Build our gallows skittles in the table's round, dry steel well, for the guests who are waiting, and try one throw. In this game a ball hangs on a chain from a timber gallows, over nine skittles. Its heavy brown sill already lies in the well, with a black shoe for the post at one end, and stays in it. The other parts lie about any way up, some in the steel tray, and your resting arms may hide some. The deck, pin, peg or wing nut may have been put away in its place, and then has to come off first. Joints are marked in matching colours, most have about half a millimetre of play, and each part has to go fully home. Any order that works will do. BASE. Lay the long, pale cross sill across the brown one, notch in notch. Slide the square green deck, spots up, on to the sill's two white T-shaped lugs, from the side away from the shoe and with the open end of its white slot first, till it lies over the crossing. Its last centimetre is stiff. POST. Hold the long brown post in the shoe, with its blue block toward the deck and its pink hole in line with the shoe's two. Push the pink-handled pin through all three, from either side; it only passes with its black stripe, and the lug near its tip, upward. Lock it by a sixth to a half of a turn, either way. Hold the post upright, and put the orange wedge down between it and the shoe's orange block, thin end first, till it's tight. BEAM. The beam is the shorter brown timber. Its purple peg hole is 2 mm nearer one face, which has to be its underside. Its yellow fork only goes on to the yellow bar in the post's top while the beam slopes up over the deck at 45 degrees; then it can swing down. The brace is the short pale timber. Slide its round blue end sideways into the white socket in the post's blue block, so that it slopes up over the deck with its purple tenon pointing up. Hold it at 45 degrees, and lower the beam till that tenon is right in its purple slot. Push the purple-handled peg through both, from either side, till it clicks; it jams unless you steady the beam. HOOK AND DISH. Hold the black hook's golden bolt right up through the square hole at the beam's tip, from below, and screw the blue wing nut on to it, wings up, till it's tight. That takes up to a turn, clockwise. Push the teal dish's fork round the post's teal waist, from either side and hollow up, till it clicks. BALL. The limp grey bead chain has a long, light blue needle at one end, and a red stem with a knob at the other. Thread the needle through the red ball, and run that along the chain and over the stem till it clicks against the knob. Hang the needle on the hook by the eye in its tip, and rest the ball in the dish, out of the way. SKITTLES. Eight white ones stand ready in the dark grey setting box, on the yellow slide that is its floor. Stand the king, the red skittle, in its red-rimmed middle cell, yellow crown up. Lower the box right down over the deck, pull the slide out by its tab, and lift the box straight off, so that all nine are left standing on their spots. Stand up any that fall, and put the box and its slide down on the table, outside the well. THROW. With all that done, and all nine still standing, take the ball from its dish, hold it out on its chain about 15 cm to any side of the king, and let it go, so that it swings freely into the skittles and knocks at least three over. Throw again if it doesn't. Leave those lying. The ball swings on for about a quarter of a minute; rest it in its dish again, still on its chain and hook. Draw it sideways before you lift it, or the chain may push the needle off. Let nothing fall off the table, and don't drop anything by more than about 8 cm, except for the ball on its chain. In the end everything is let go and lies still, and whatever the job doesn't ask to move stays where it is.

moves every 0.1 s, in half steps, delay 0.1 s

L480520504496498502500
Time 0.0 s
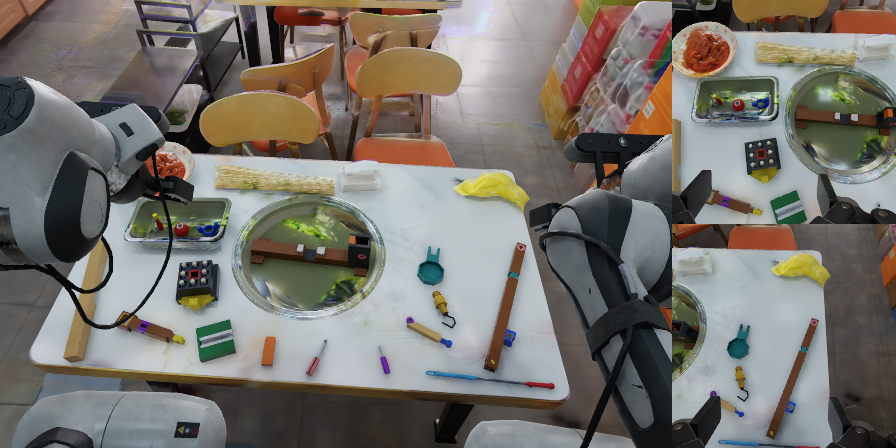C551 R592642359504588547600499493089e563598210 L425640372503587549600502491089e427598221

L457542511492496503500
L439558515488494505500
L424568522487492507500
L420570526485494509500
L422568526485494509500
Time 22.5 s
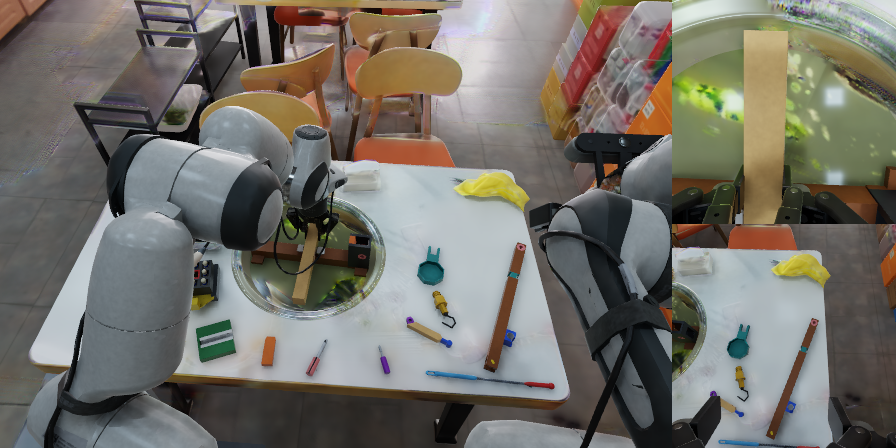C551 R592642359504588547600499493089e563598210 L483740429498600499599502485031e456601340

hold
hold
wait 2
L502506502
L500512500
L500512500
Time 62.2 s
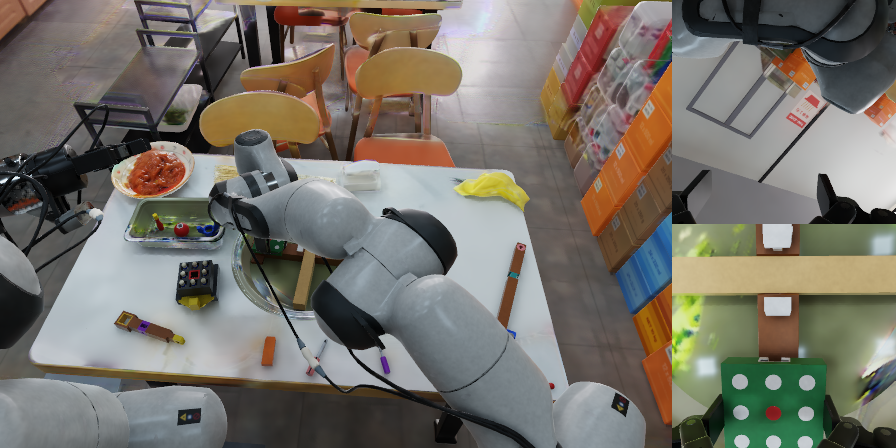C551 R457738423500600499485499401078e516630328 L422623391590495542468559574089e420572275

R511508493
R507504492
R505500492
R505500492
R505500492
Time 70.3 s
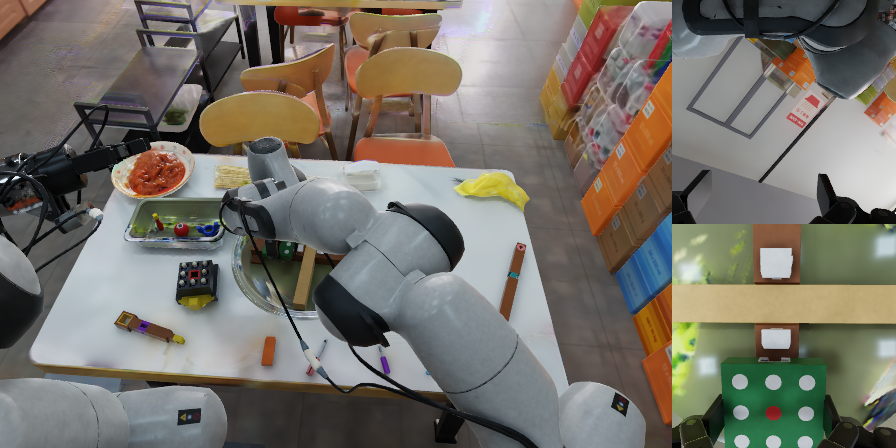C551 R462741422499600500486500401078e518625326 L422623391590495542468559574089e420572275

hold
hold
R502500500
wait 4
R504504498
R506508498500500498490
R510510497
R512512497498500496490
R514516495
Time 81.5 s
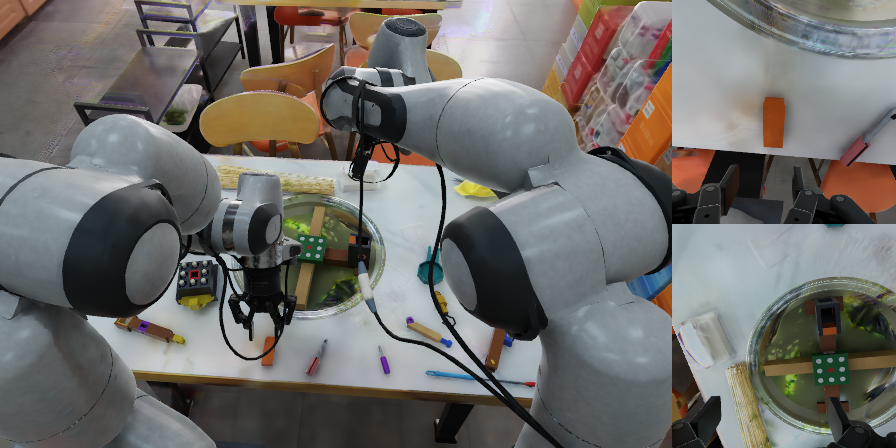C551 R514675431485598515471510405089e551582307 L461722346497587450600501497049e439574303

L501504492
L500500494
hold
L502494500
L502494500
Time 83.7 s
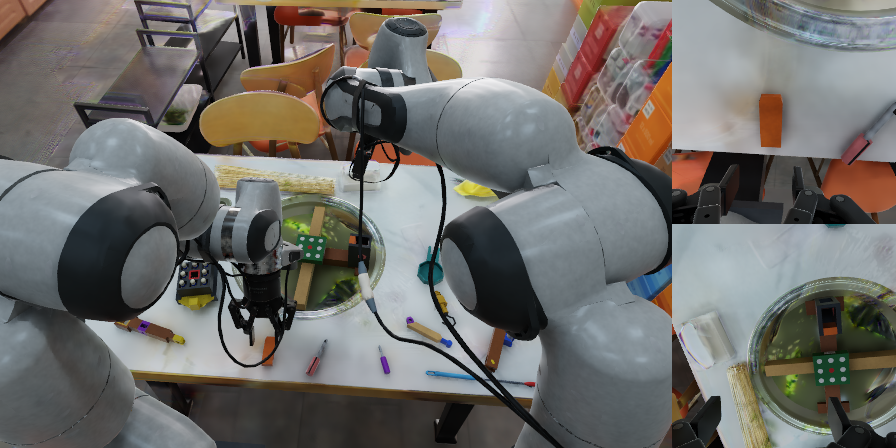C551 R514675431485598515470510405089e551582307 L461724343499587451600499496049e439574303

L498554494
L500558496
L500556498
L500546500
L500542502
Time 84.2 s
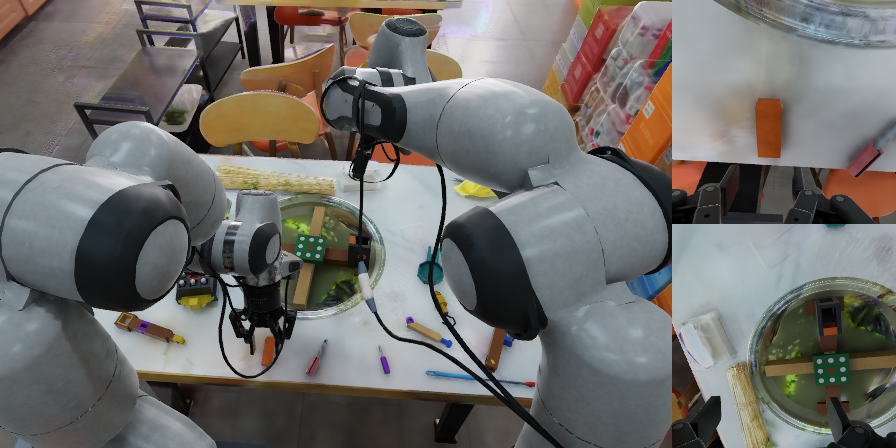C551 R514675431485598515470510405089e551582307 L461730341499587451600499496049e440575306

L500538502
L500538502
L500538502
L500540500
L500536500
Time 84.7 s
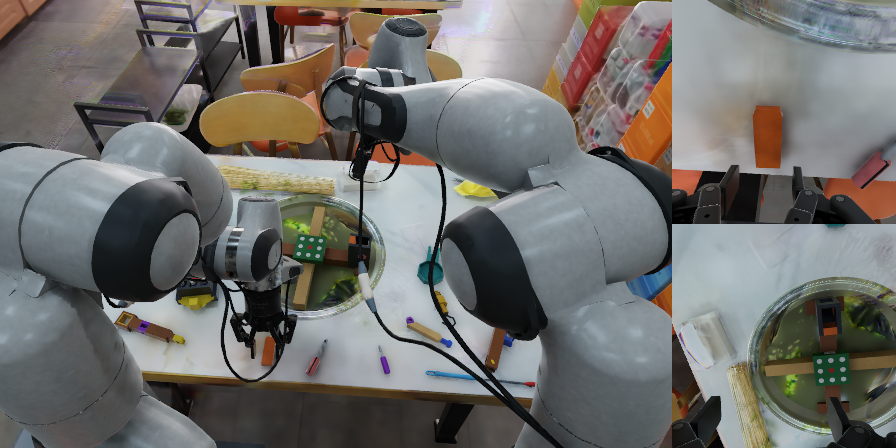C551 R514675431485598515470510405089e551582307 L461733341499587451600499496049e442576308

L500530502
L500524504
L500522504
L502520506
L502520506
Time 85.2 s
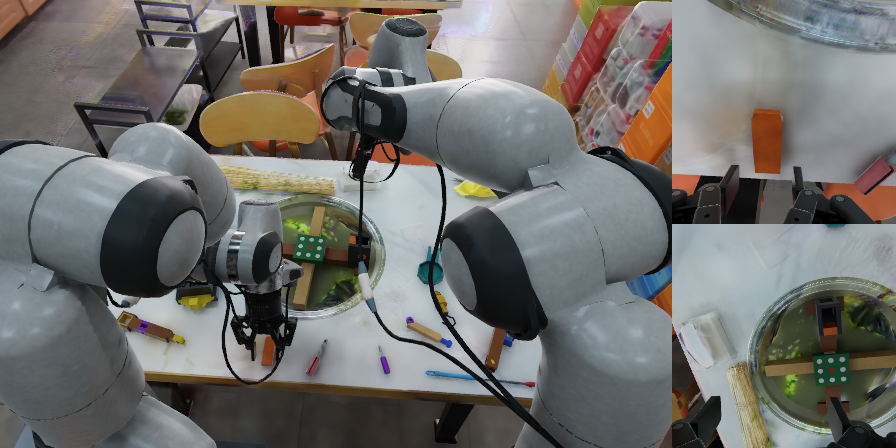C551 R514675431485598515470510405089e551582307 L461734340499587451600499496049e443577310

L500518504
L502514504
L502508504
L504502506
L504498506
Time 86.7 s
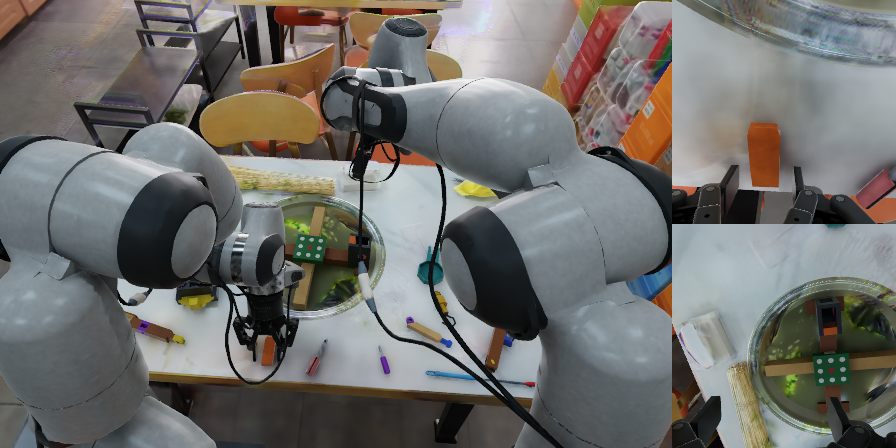C551 R514675431485598515470510405089e551582307 L461737341498587450600500496049e444578313

hold
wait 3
L498498500502500500460
L498498500502500500460
L498498500502500500460
L498498500500500500467
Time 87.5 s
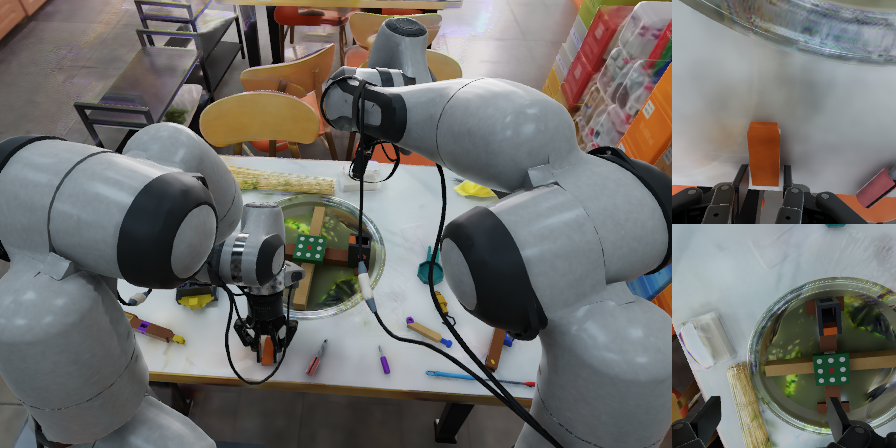C551 R514675431485598515470510405089e551582307 L461737341498587450600500496024e444578313

L498498498500500500476
L498500498500500500476
L498500498500500500476
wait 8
R496520480498488506500 L500492500
R489542459493476511500 L500484500
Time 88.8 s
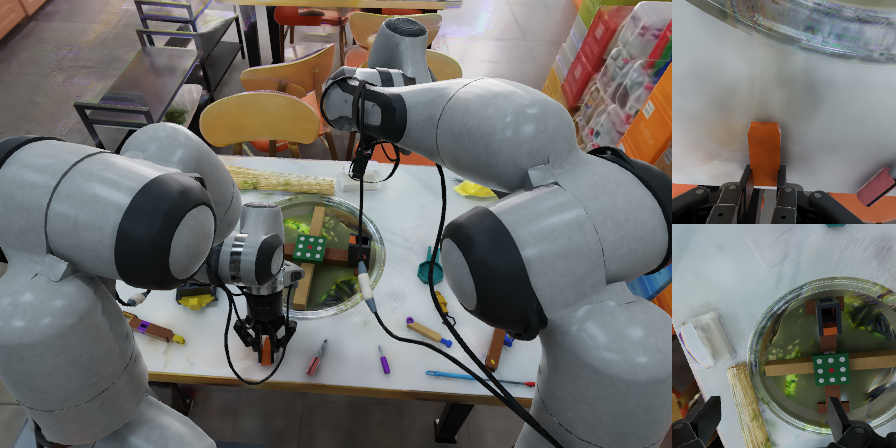C551 R514675431485598515471510405089e551582307 L461737341498587450600500496023e444578312

R490546453493474515500 L500480500
R489554441490470519500 L498468498
R487554433490468521500 L498458498
R487542439492472519500 L496460498
R485540433492470519500 L494452500
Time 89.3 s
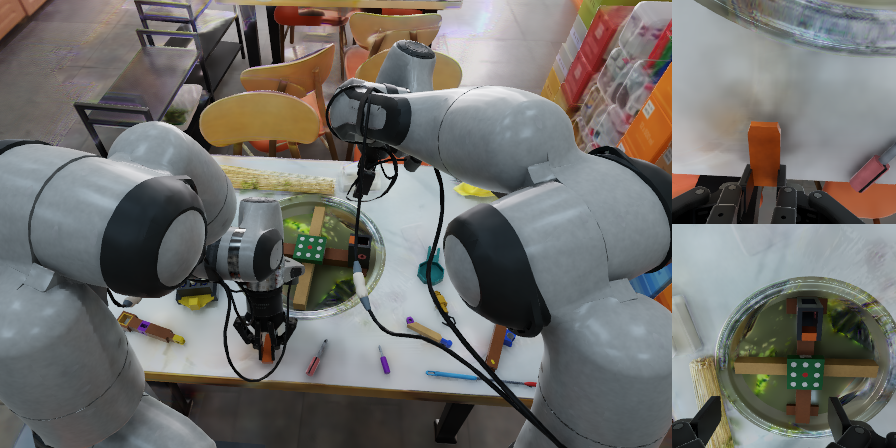C551 R512687422475597505489502401089e552582308 L462732341500587450600498496023e442576308

R482540426490466521500 L492444499
R483530434492470519500 L490452499502502506490
R484532426490468521500 L465458511503486508490
R482534420488466523500 L440464523503470508490
R483524430490472521500 L438476523501470508490
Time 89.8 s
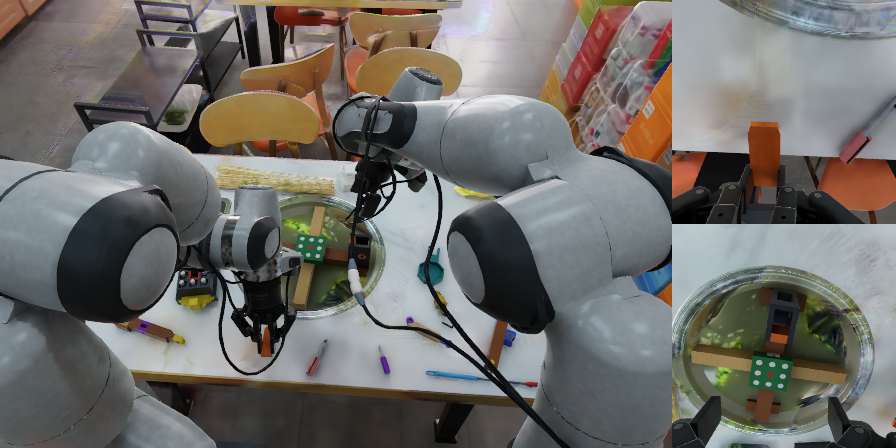C551 R509696412466594494509497400089e553582309 L461724342502587451600498500023e437574301

R484528426488470521460 L424476528501464508490
R480530422488466523460 L417476532501458508490
R481522436490472519460 L434482527501466508490
R479528432490470521463 L427480530501462508490
R478534428488466523479 L423478534499458510490
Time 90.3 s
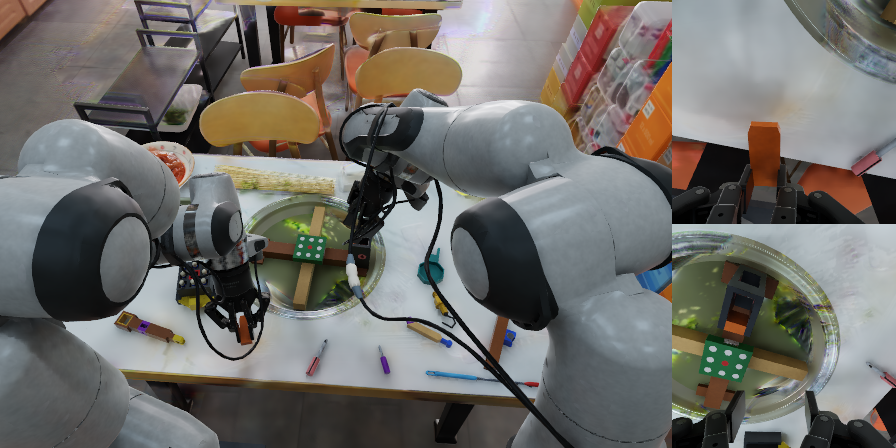C551 R507702399459589480530492405041e554583310 L448720348514588454597498525023e432573298

R481526440490472519485 L438482527499468510490
R481528438488470521500 L429480533499464508490
R477530432488466523500 L423478540499458508490
R478520444490474519500 L435480535497466508490
R477522440488472521500 L429480539497462508490
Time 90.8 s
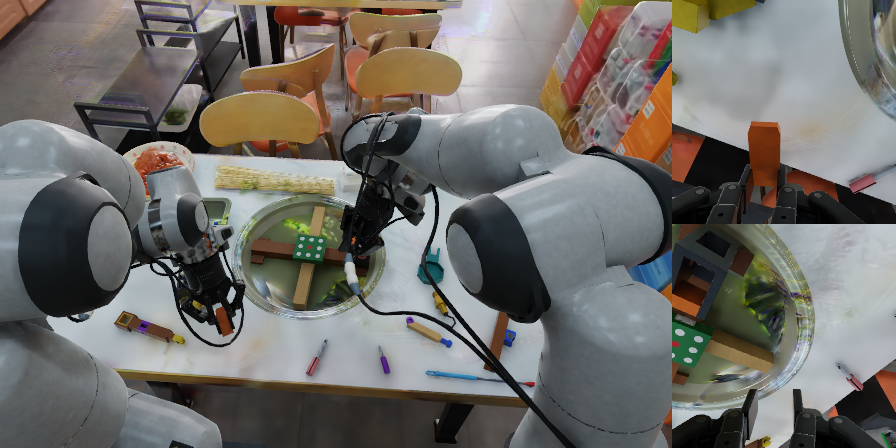C551 R504709387457583466549490413033e553585313 L437717352523588459589498546023e428572296

R475522430488466523500 L422480542497456508490
R478514444490474521500 L439484535497464508490
R477516440488472521500 L433484539498460506490
R475518434488468523500 L426486544496456504490
R472518422486462527500 L416486552496448504490
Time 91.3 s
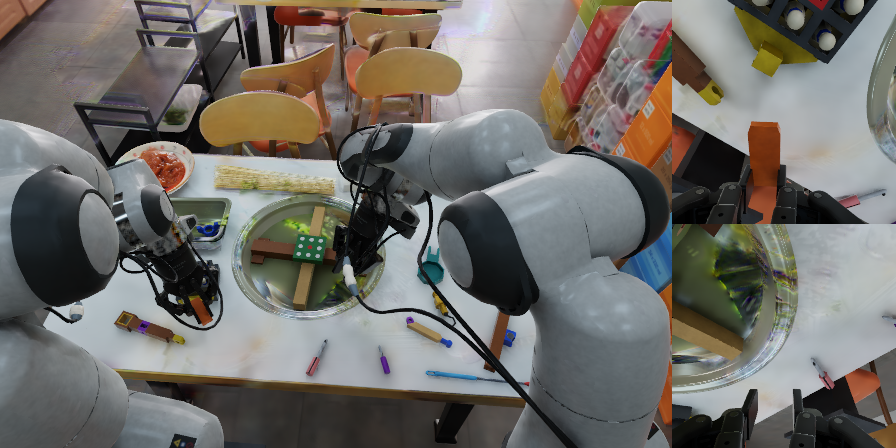C551 R501713375457576451567490426033e552587316 L426715358531589466576499565023e425572296

R468518417484458529500 L405488555496444504490
R469518415484458529500 L399496556494442504490
R470516419484456529500 L397502556492442503490
R472514424484456527500 L397510556490442503490
R474512428484454527500 L395514558490444503490
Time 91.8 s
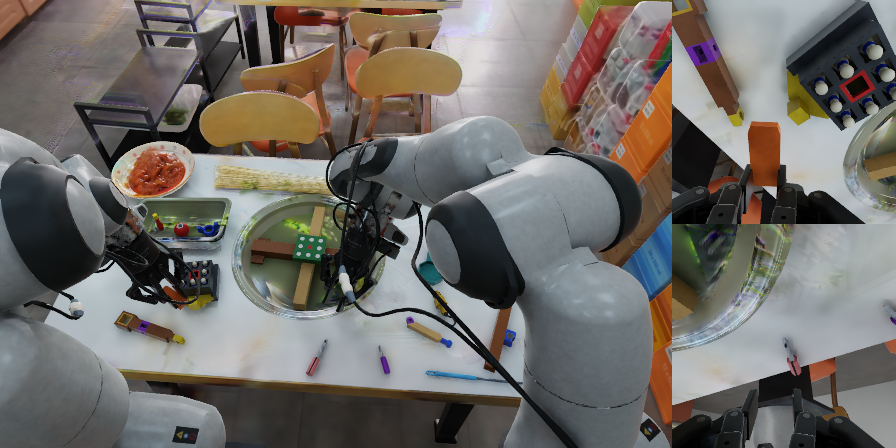C551 R496717360461565435583496445033e549591320 L412711365541589479552497585023e422573297

R478528442488466519500 L395518558490444503490
R484546455493478511500 L393520558490444501490
R494538475496488506500 L393522556488444501490
R501524490500494504500 L391524556488444499490
R502508500 L416522542488460501490
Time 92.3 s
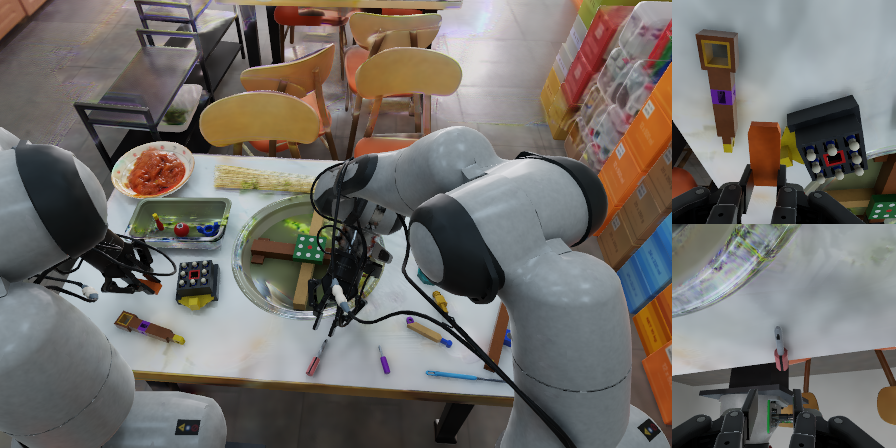C551 R492723350465559427590499457033e546595323 L396712374547588494520496598023e420575304

R502498506 L416526542490460501490
R500494506 L414526543490456499490
R500494506 L429524537490464499490
R502494504 L417528536490462499490
R502494502 L410532541490458497490
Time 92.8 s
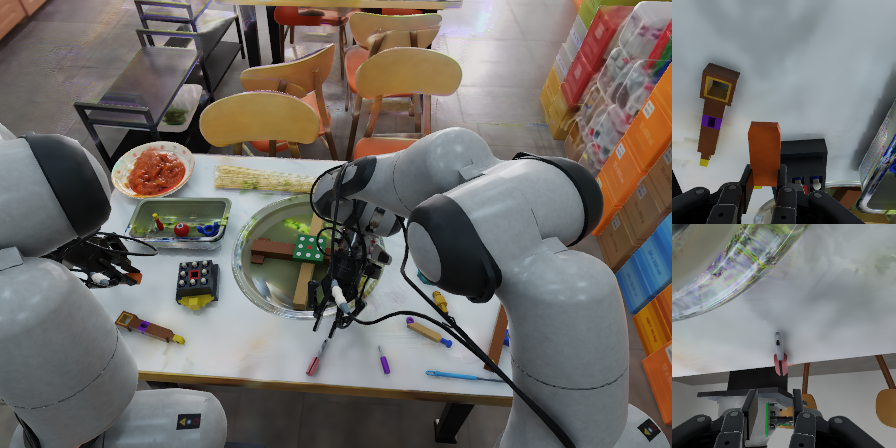C551 R492724351465559427590501457033e546596324 L383713381549587506494496600023e417578312

R502496500 L427530534490466499490
R502496498 L421538534490462497490
R502496498 L419544538490456497490
R502496498 L429562533490466497490
R502496498 L440584521490478499490
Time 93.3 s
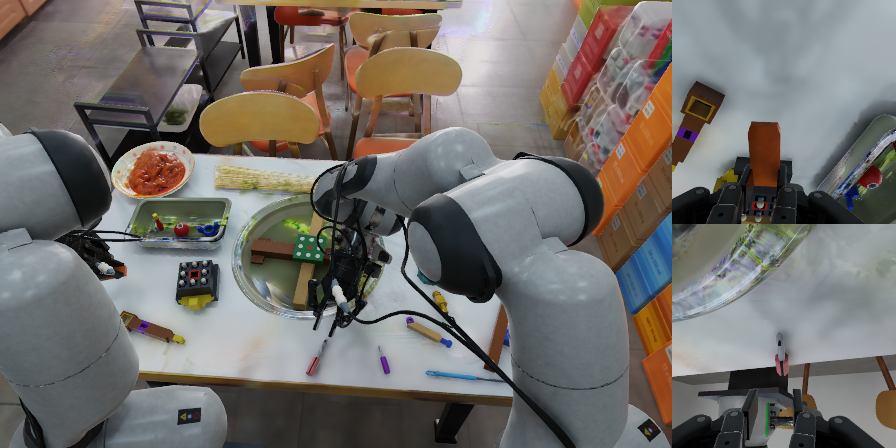C551 R492724351465559428590501457033e546596324 L373715386548586516473497596023e414581318

R502496498 L459594515490488501490
R502496498 L471596512492494501490
R502496498 L477578512494500502490
R502498498 L479570510
L477562508
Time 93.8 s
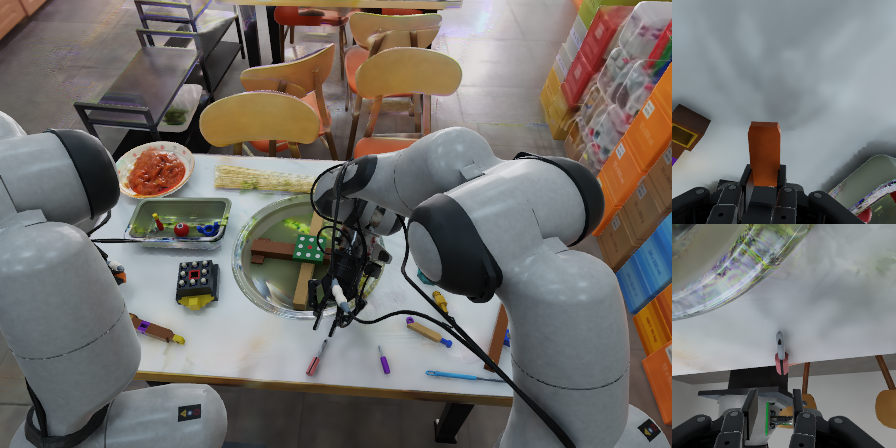C551 R492723351465559427590501457033e546595324 L371725387548586516469500595023e412586326

L477554508
L477554506
L479552506
L479550506
L482552505
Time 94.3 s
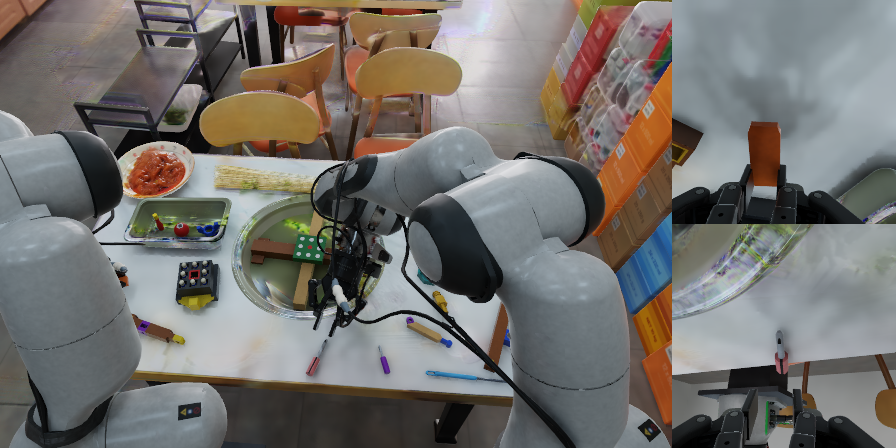C551 R492723351465559427591501458033e546595324 L371729387548586516469500595023e411589329

L482552505
L482548505
L482548505
L482548505
L482544505
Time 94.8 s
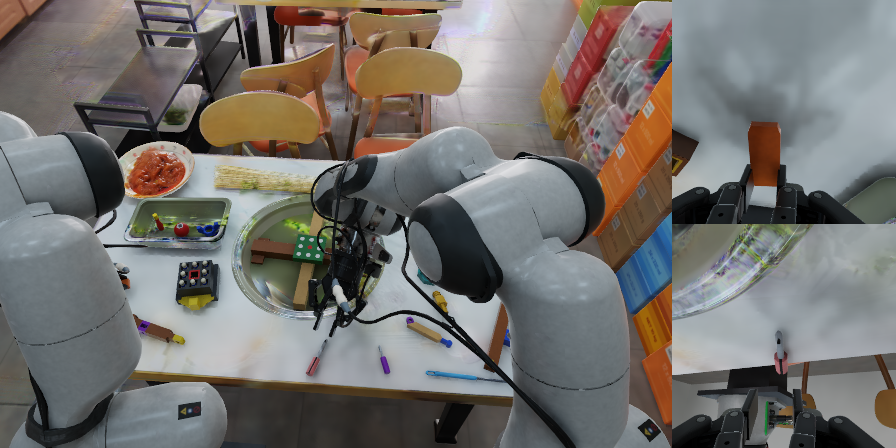C551 R492723351465559427591501458033e546595324 L371732387548586516469500595023e410590330

L482540505
L482536505
L482534505
L484532503
L490526501
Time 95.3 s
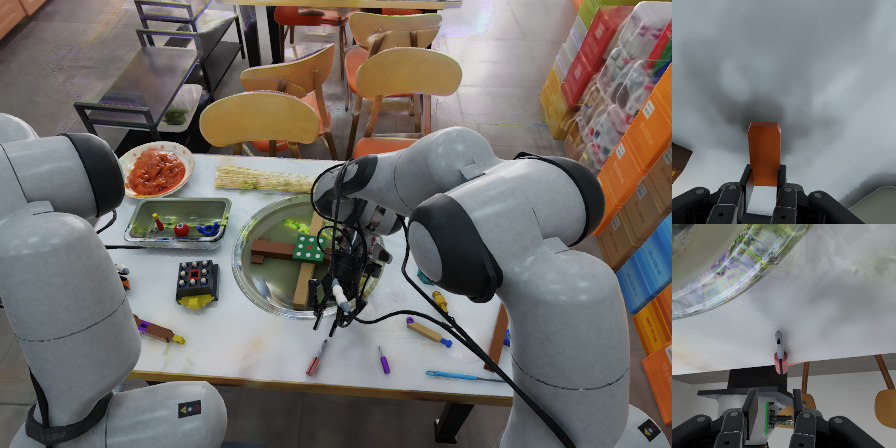C551 R492723351465559427591501458033e546595324 L369736388548586515469500595023e409592332

L494514502
L498504502
hold
hold
hold
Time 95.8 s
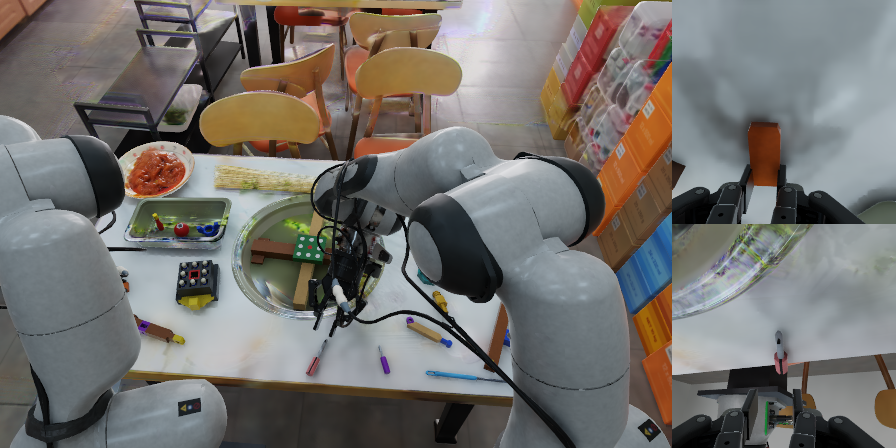C551 R493723351465559427591501458033e546596325 L368737388548586515469501595023e408594334

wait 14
R497516492494498502500
R493534485488496505500
R490548479488496505500
R485556481492496505500
R481554486494498506500
R476544494498500506500
R474532504500500506500
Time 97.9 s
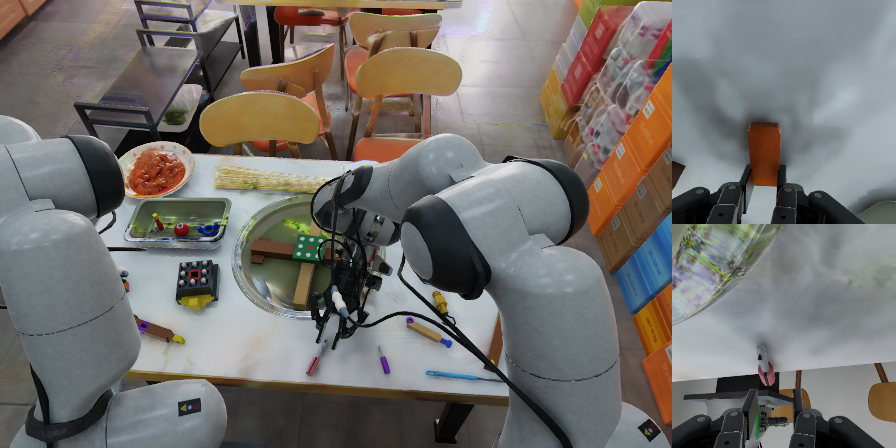C551 R494730345467555423591498460033e545599327 L368737388548586515469501595023e408594334

R471526508502502506500
R471524508502502506500
R471528508502502506500
R472530504501502508500
R472532504501502508500
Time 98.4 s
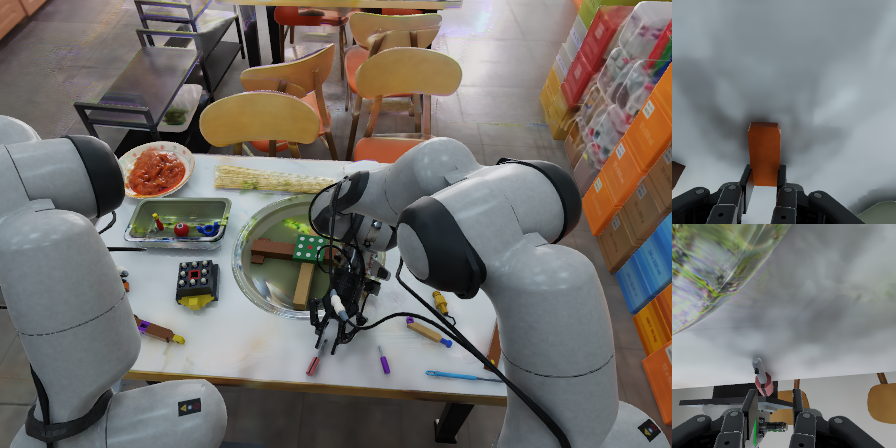C551 R493732345468555423592498460033e544601328 L368737388548586515469501595023e408594334

R472528504501502508500
R471522506502504506500
R471518508502504506500
R473514510502504506500
R473512510502504506500
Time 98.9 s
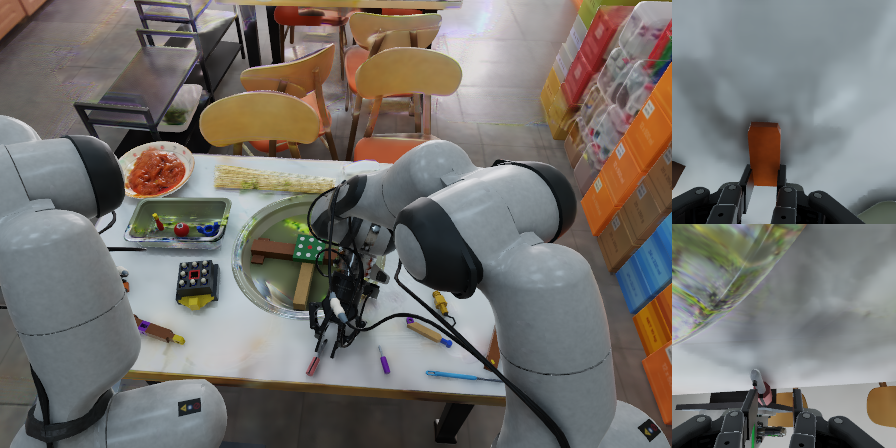C551 R493734344468555423592498461033e543602329 L368737388548586515469501595023e408594334

R473512510500504506500
R475512508500504506500
R483510507
R491508507
R496504504
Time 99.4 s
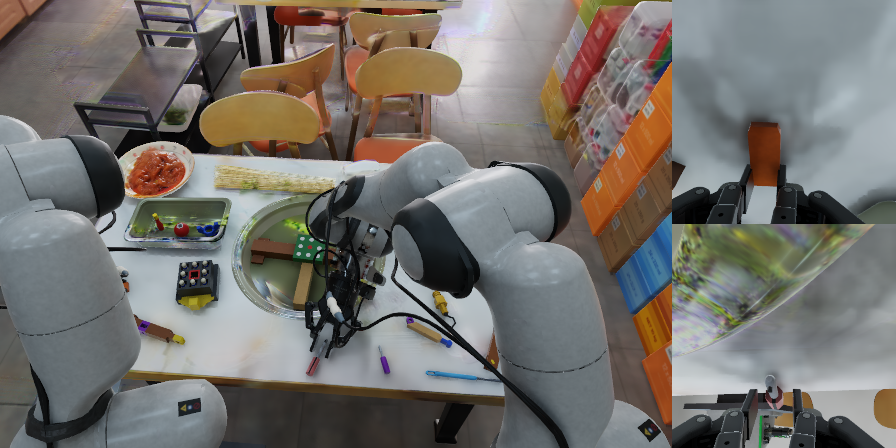C551 R490736345465554423591501459033e543603330 L368737388548586515469501595023e408594334

R500498504
R500496502
R502494500
R502494498
R502494496
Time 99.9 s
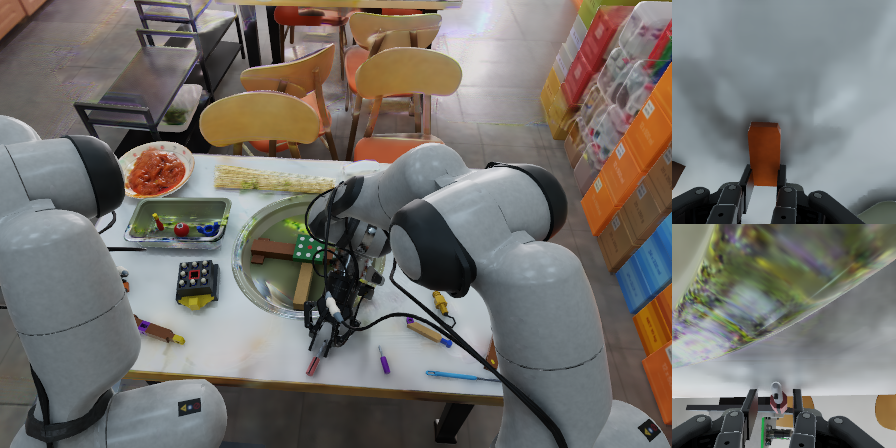C551 R490736345465554424591501459033e543604330 L368737388548586515469501595023e408594334

R504494496
R504492496
R504492496
R504492496
R504492496
R504492496
R504494496
R502494496
R502496496
R502498494
R502500494
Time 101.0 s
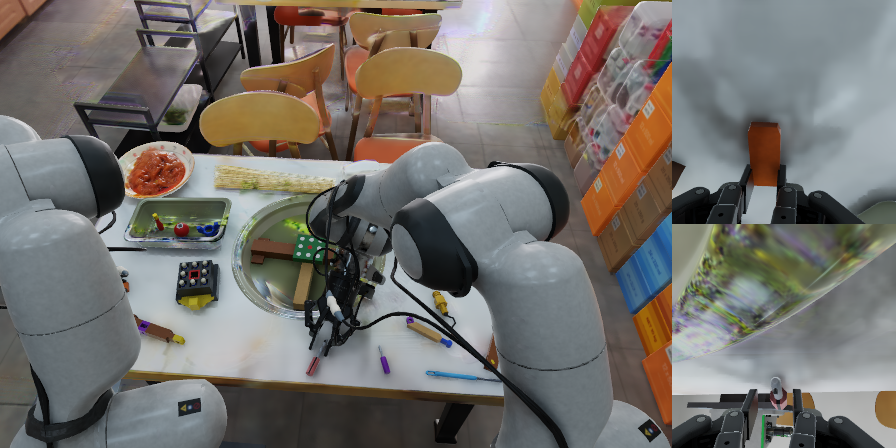C551 R490736345465554424591501459033e543604330 L368737388548586515469501595023e408594334

R502502496
hold
hold
R500502502500498500466
R500502502502498500466
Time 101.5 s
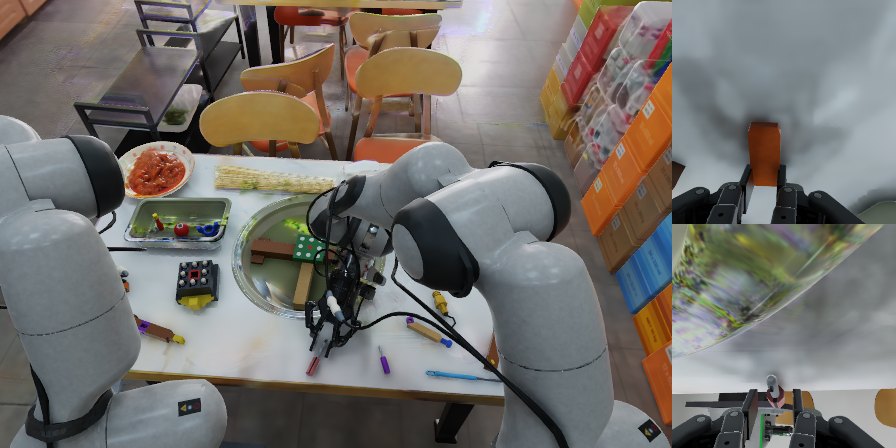C551 R490735345465554423591501459032e543603330 L368737388548586515469501595023e408594334

R500502502502498500468
R500502502502498500485
R500502502502498500493
R500502502500498500493
R502502502500500500493
R502504502
R502504502
R502502502
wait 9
R500492500 L502500498500498502516
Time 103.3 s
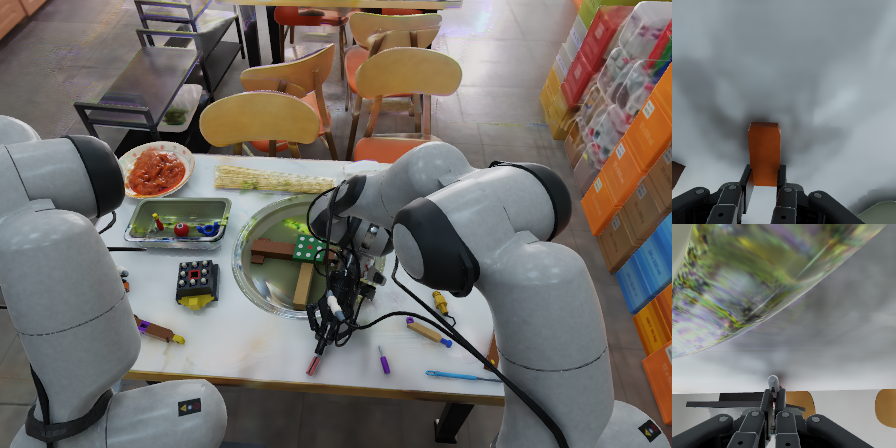C551 R490735345465554423591501459006e543603330 L368737388548586515469501595023e408594334

R500482500 L502500498500498502516
R500464500 L500484496500498502516
R500448500 L498466496500500500509
R500428498 L494446498
R502414496 L490430495
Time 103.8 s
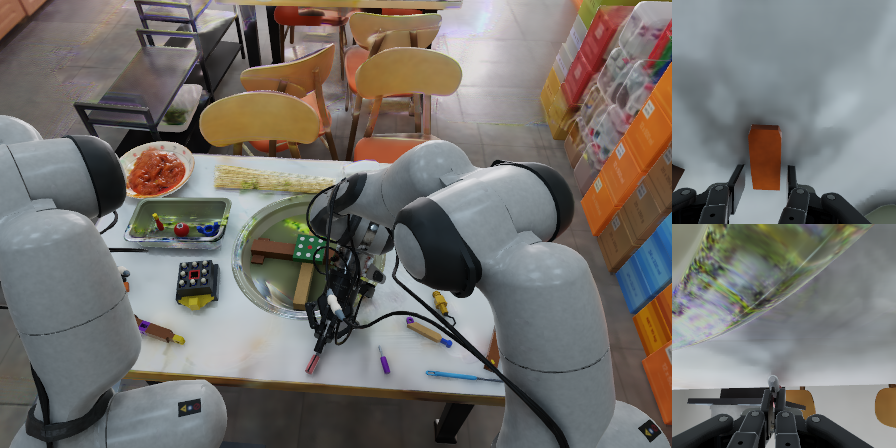C551 R489732346464554424591502459006e544601328 L368737388547587515469500595039e408593333

R521416514504500494493 L491422493
R538422533511502491493 L493420489
R550428548513504489493 L497424488
R542444533509506491493 L501438486496498496500
R545450536509506491493 L527434490500508496500
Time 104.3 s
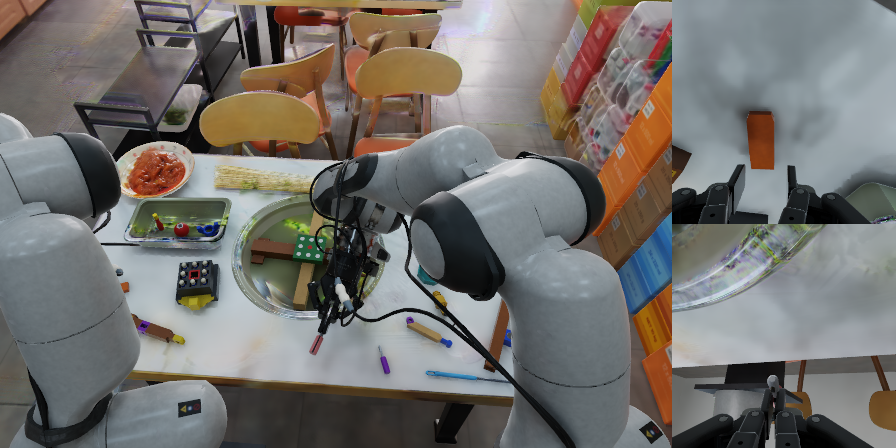C551 R494720354466560428592505460006e548595324 L365729389546587517469498595039e410590329

R547454540509506489493 L553426492504518496500
R552452548511506487493 L575414496510526499500
R539460537509506491493 L563422493508522499500
R541458545511506491493 L567420489512524499500
R542458553513506491493 L565420487514528499500
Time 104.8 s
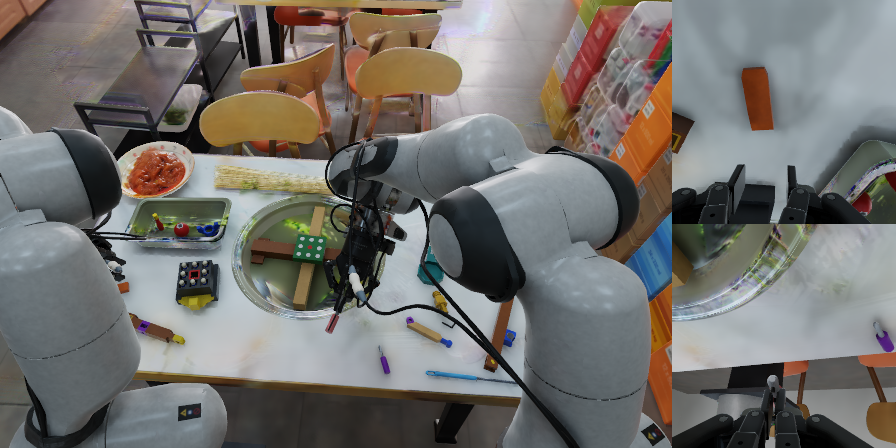C551 R502714362466566433591505459006e552591321 L374721391547587515480495598039e413585324

R549456564515506489493 L571418488518532501500
R536464553511506491493 L557432488514526501500
R538464557511506491493 L559432489514526501500
R541466559513506489493 L561432491516528501500
R549464570515506489493 L569428491518532503500
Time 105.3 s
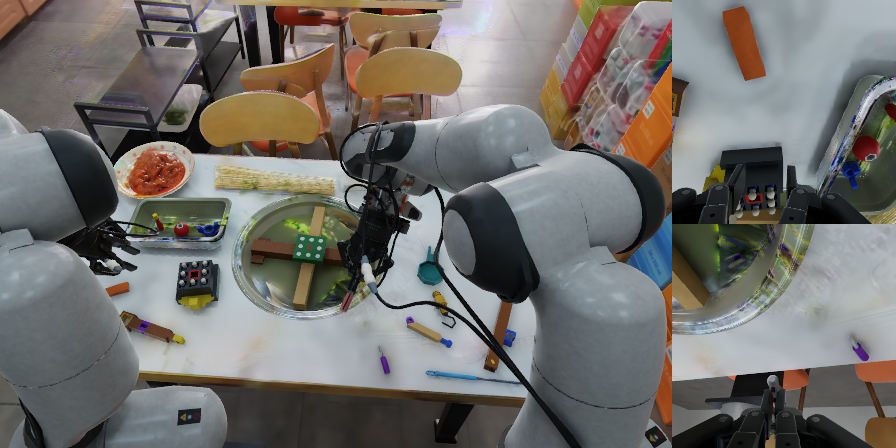C551 R510709372467573440591507459006e555588319 L385712392549586514495486599039e417580315

R536470555511506491493 L553438490514526503500
R537468559511506491493 L557438490514526503500
R541470563513506491493 L559436491516528503500
R547468572515506489493 L567434493518532503500
R536472557511506491493 L551444492514526503500
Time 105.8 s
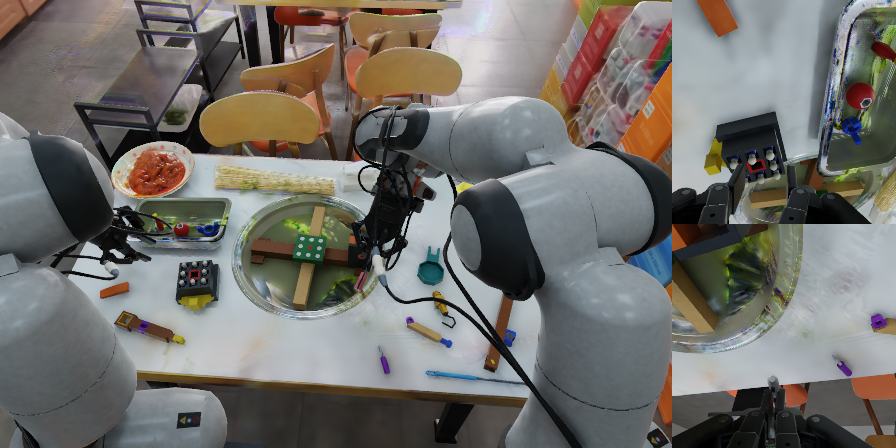C551 R518705384469579447590507458006e557588319 L396705394550585514512478597039e420576308

R537472561513504491493 L553442492516526503500
R539472565513504491493 L555442490516528503500
R544470576517504491493 L563438491518532503500
R533476561513504493493 L547448490514524503500
R535478565513504493493 L551446490516526503500
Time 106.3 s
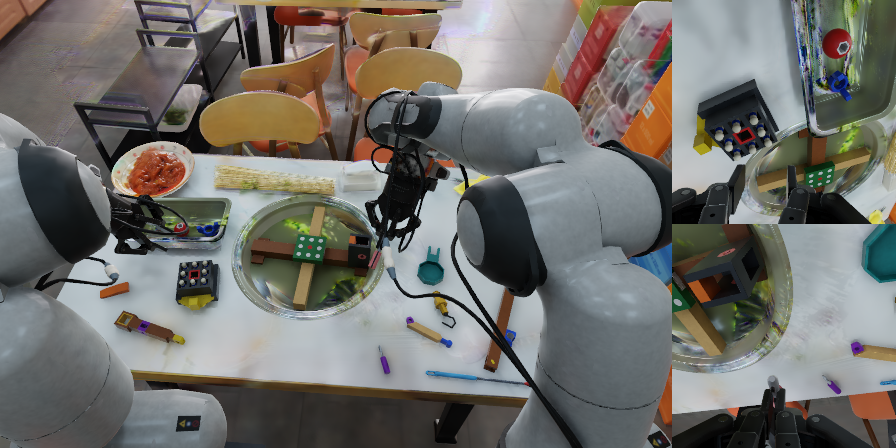C551 R526700395471585455590508457006e559588319 L407698396552585513527469591039e422574301

R537480569513504493493 L553448490516528503500
R544478582517504491493 L561444493518532505500
R533484567513502493493 L547452492514526505500
R532486573513502493493 L549452492516526505500
R534488579513502493493 L551452490518528503500
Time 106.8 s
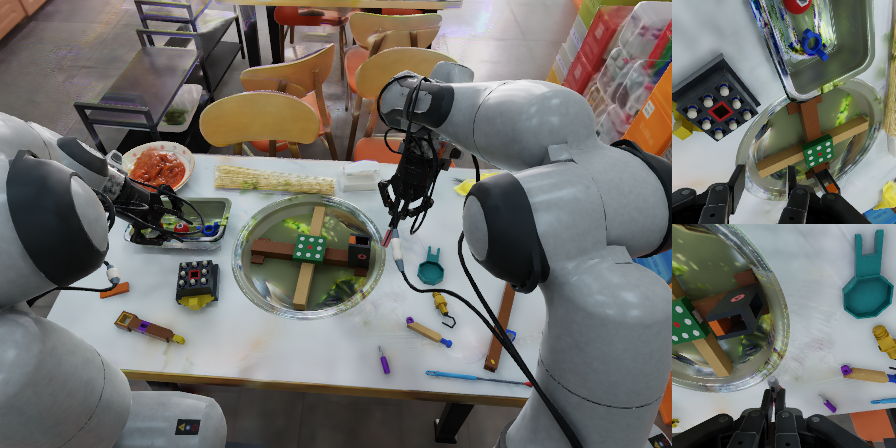C551 R533696406473589464589509456006e561588320 L418693397553584512540462583039e423573296

R539488591515502493493 L559450491520532504500
R530492575511500493493 L545456489514524503500
R518498550506500494493 L555452494516528503500
R506504529 L562450497520532504500
R499506516 L560454497520532504500
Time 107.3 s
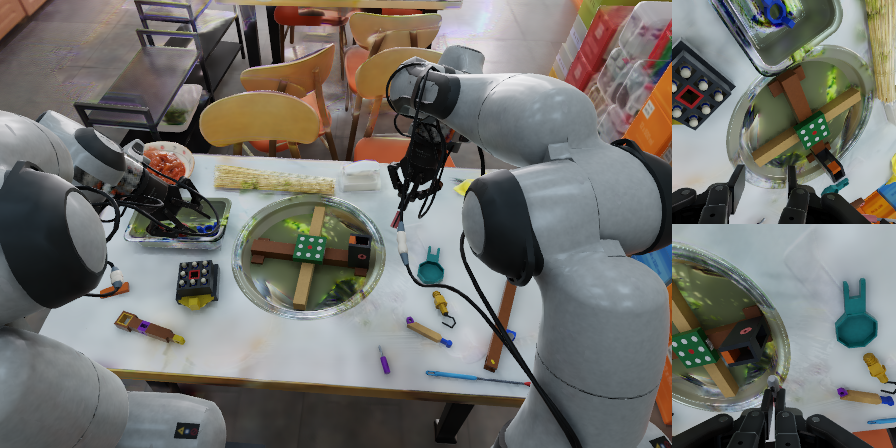C551 R538694416474592470589510455006e561590323 L429688398554583511554456571039e425572292

R499504514 L568452497522534502500
R499504512 L574452498524536502500
R497502510 L566456497522532500500
R498502506 L572454500522532500500
L578454502524534498500
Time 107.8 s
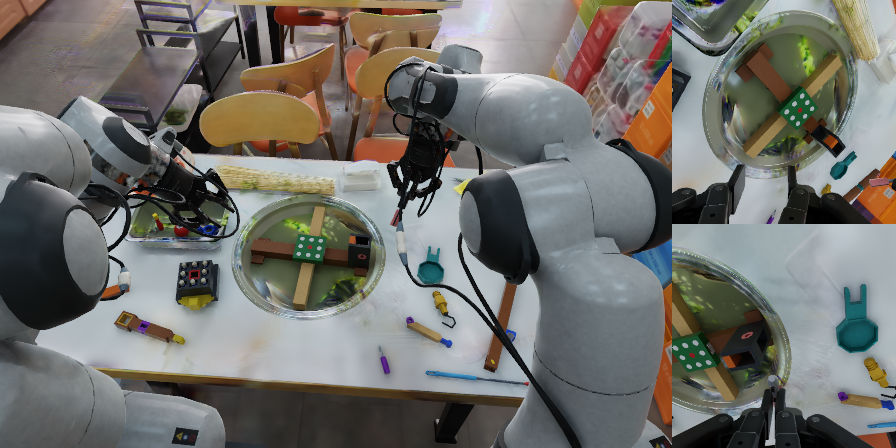C551 R538694417475592471589510455006e561591324 L442684400555583509568450553039e426571290

L568458503522530498500
R502498496 L574460506522532498500
R502496496 L578460508524534498500
R502498496 L568460507522530498500
L573460512522532498500
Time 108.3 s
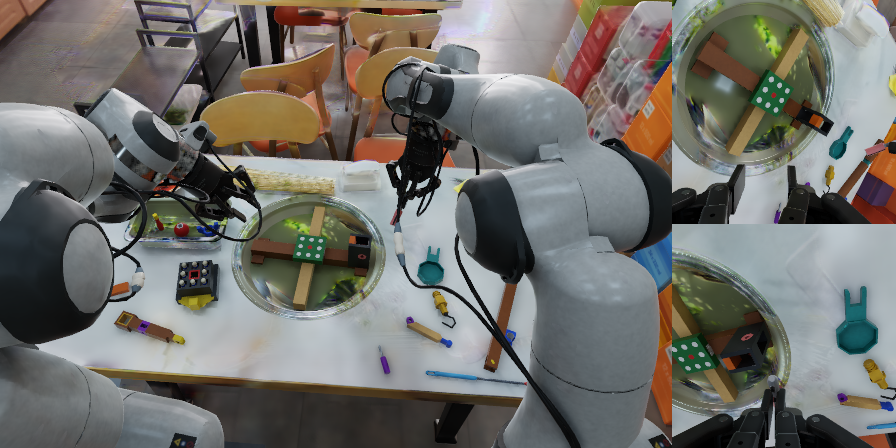C551 R538694417476592470589509456006e560592324 L457681401556582507577444531039e428571290

L577462514524536496500
L565464513522532496500
L571470516522534496500
L577474520524536498500
L567478521520530498500
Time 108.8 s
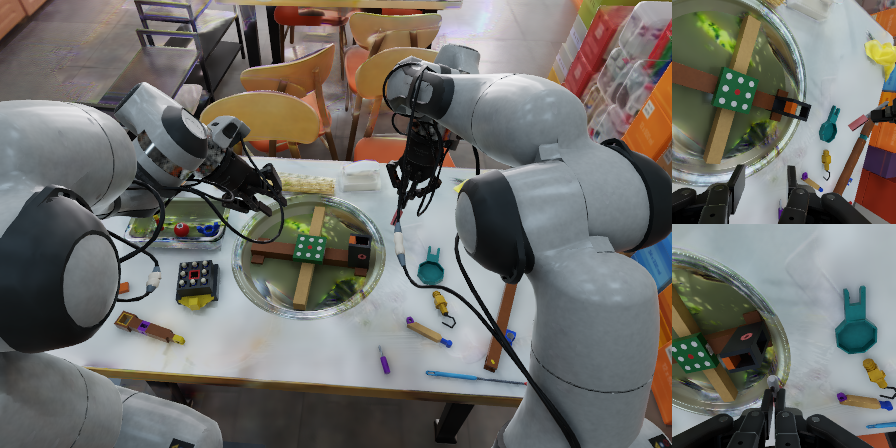C551 R538694417476592470589509456006e560592324 L471678402559581506580441507039e429571291

L574484526520532498500
L580488528522536496500
L568490527520532498500
L574494530520532498500
L578496530522534496500
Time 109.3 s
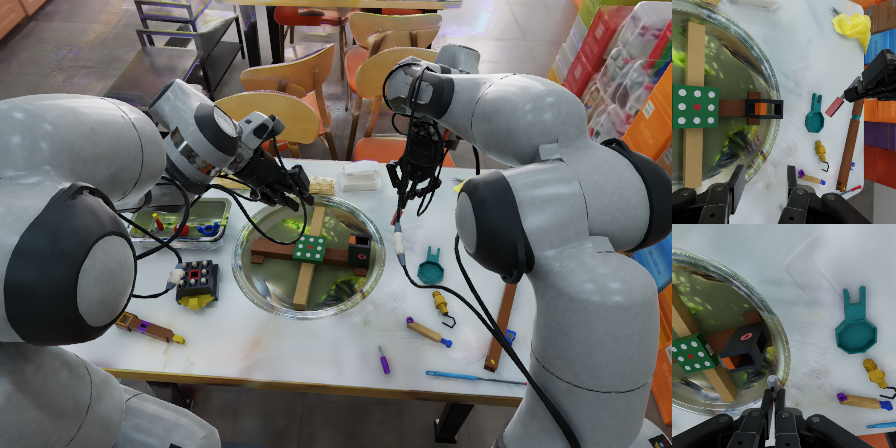C551 R538694417476592470589509456006e560592324 L485678403560580504579441483039e432572294

L570494528518530495500
L574496528520532496500
L580498530522536496500
L572496530520532496500
L578500530520532496500
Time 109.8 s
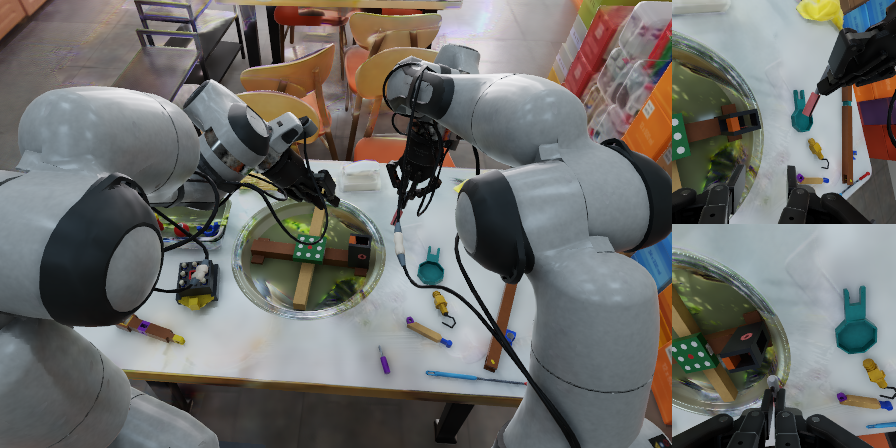C551 R538694417476592470589509456006e560592324 L499680405562578501572443460039e437573301

L582504533523534494500
L572502530521532494500
L572506530521532494500
L568508529519530493500
L562506529519528493500
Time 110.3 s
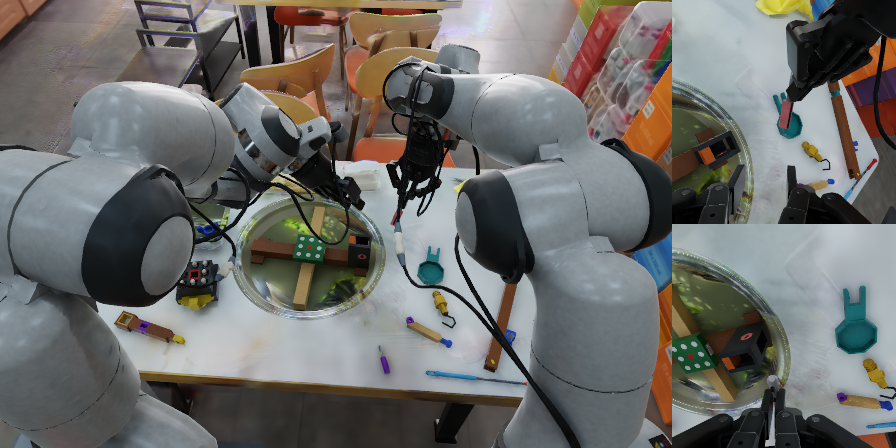C551 R538694417476592470589509456006e560592324 L513684407564577498561448440039e442576308

L552502528514522495500
L542502525510514497500
L532500521506508496500
L527498518504504496500
L523496516504504496500
